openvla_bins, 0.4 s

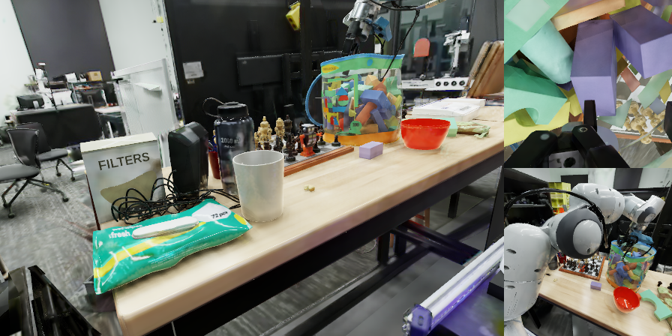R 337 -357 1005, -29 93 24, -51 6 -86, 51. Camera 271, -8 -94 -32

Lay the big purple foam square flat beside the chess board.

129 153 137 121 117 126 149
